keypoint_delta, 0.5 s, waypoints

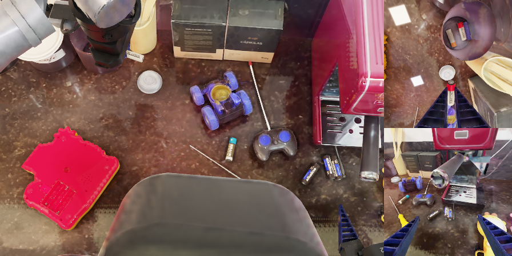R 313 807 155, -21 28 94, 98 1 21, 103. L -130 789 446, -2 98 18, 29 -16 94, 13. Camera 931, 0 94 34, 100 0 0

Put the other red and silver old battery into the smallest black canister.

L443497548484497503500495527
